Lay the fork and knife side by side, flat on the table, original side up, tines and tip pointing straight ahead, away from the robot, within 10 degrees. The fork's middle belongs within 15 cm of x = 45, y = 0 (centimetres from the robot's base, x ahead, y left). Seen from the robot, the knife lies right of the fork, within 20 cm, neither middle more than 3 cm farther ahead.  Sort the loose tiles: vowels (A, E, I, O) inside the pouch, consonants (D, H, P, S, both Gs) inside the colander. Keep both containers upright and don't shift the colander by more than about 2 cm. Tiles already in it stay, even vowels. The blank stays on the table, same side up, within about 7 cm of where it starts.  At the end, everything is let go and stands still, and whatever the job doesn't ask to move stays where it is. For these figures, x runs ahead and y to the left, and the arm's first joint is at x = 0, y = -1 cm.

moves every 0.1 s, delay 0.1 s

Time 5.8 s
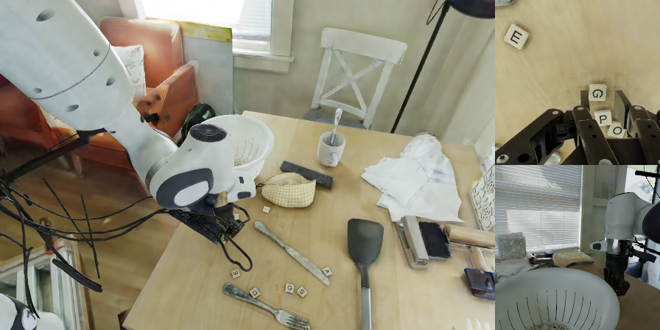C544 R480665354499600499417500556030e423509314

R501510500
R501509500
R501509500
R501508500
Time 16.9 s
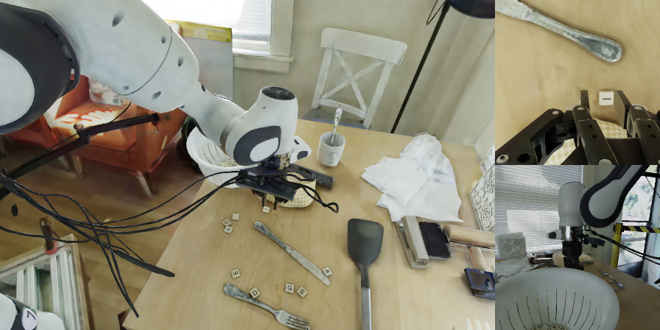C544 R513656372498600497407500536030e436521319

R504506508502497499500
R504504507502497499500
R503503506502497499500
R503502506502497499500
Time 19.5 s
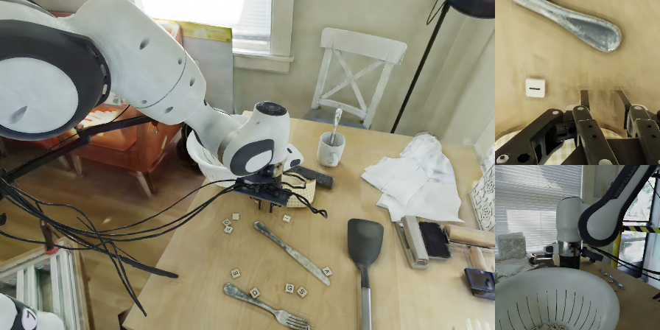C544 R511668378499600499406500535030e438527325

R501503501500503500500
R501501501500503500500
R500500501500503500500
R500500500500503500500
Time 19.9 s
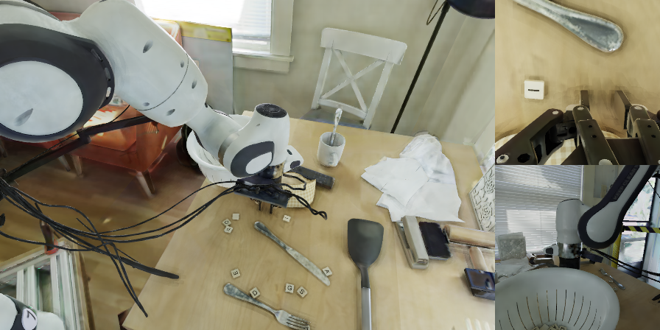C544 R511669378499600499406500535030e439528325

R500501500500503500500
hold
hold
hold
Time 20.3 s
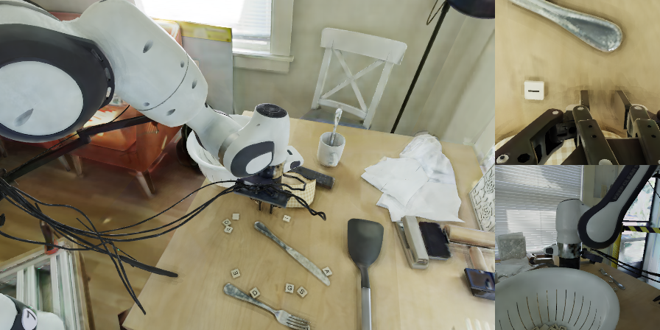C544 R511669378499600499407500537030e439528325

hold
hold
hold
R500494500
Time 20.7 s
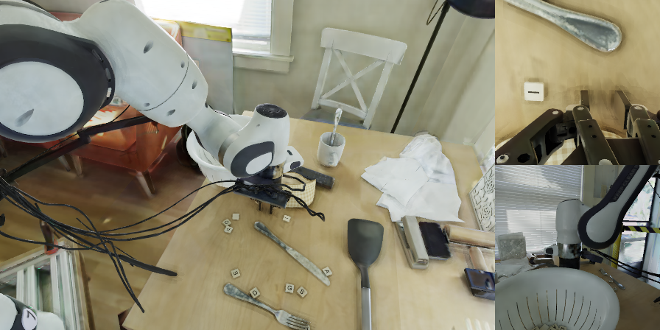C544 R511669378499600499408500538030e439528325

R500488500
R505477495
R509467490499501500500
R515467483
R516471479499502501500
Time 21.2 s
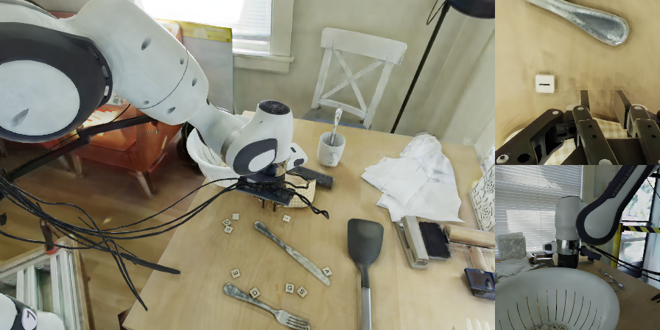C544 R514665378501600500408501539030e439527324

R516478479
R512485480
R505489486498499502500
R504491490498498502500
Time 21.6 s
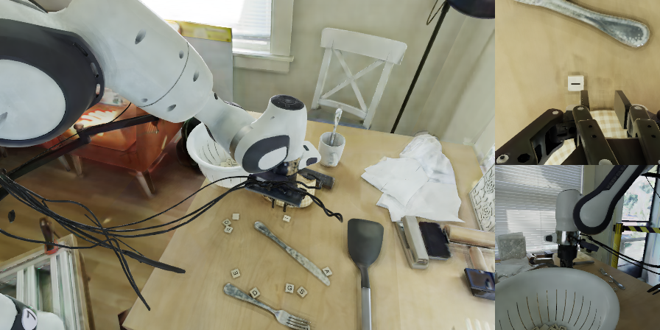C544 R521660373501600501410501543030e439526321

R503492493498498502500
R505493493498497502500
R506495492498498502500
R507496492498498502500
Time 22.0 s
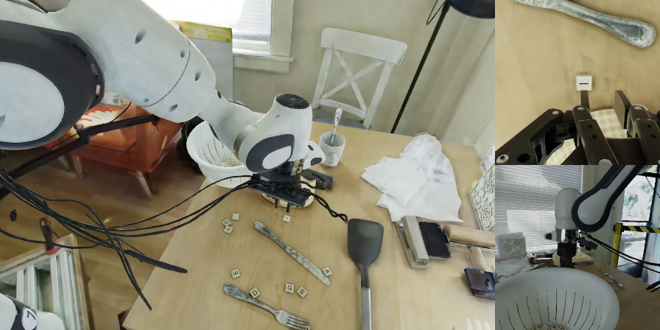C544 R523659372501600500410501544030e440526320

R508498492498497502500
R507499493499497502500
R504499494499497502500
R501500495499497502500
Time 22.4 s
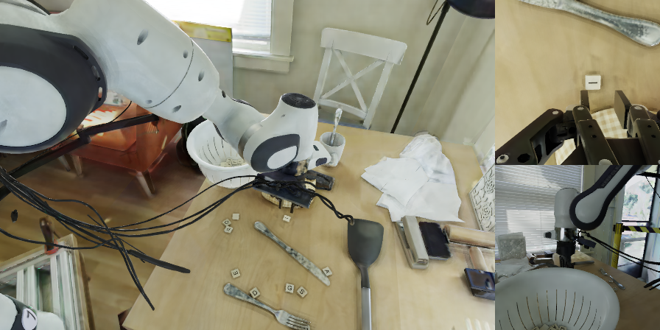C544 R525658371501600500411501545030e441526319

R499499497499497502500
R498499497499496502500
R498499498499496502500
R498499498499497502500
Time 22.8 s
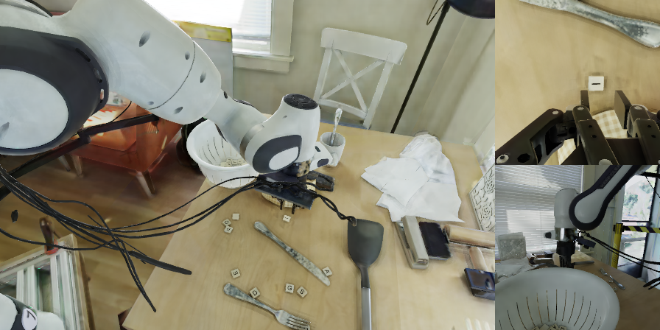C544 R526658370501600500410501544030e441527319

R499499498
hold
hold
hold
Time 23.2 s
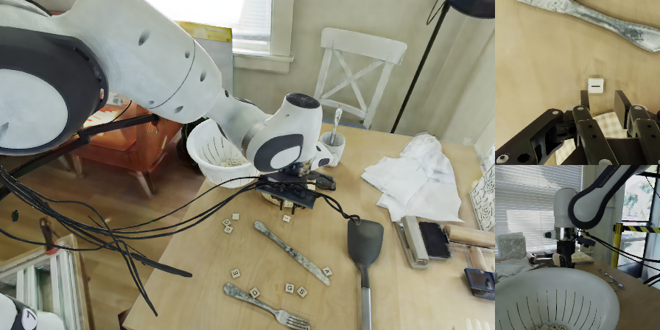C544 R525658369499600499409500542030e441527319

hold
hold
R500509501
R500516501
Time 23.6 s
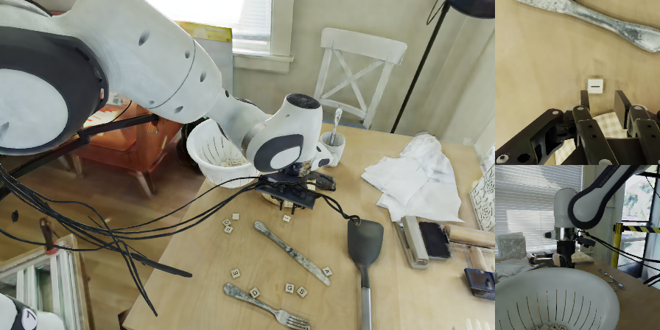C544 R525658370499600499409499542030e441527320

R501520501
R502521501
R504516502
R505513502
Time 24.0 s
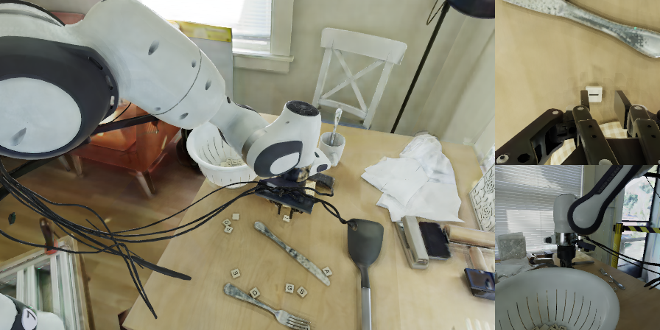C544 R524664369497600498409498542030e443530321

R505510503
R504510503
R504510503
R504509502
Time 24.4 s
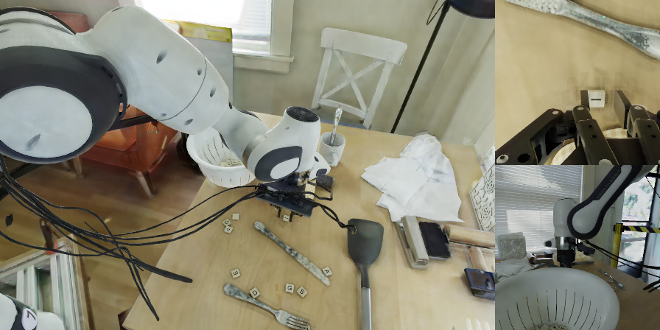C544 R524667369497600498409498542030e444531321

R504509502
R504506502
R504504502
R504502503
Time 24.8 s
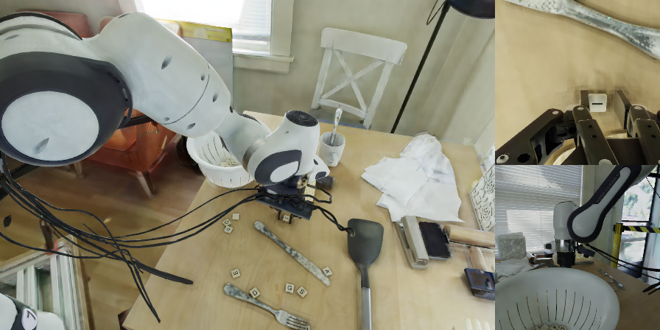C544 R524669369497600498409498542030e444533322

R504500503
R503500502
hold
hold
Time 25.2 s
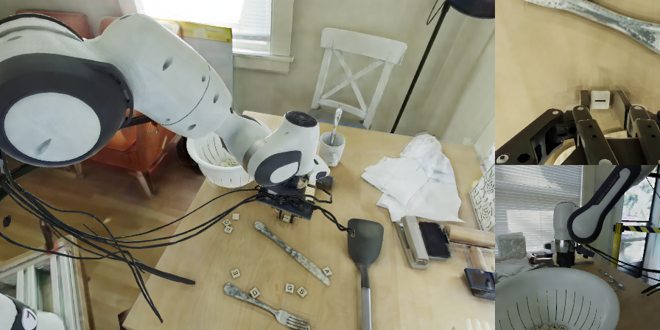C544 R525669370499600499409499542030e445533322

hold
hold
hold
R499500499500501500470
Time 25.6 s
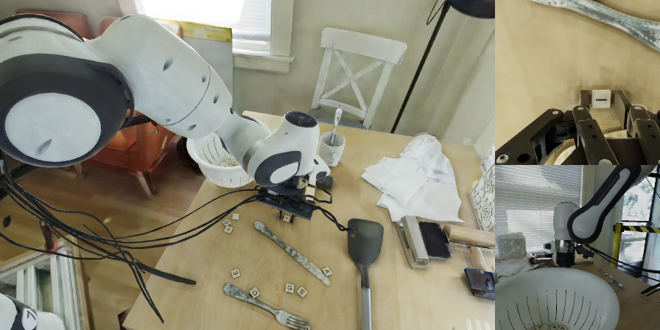C544 R526669370499600499409500542030e445533322

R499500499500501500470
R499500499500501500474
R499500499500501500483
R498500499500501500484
